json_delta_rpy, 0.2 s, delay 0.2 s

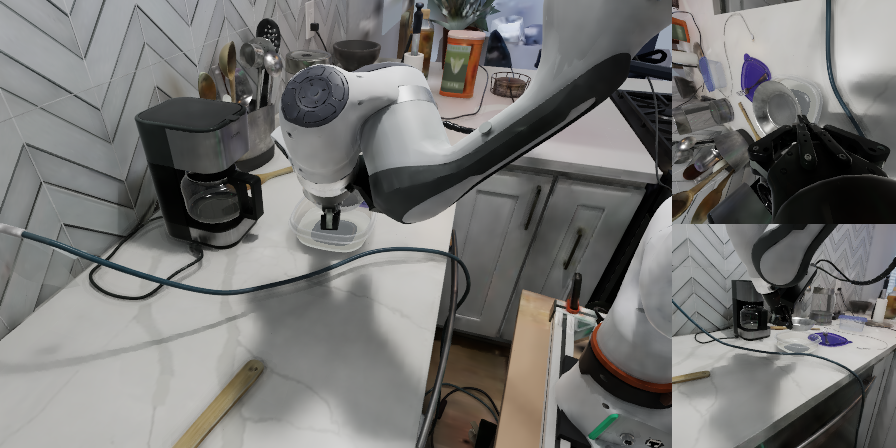R 505 8 113, 22 -56 -79, -31 73 -61, 3. Camera 225 550 518, 37 -72 -59, -89 -46 1

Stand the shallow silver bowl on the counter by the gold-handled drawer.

{"arm": {"position": {"x": -22.4, "y": 44.3, "z": 2.2}, "rotation": {"roll": -0.1, "pitch": 0.0, "yaw": -3.5}, "grip": 0.00}}
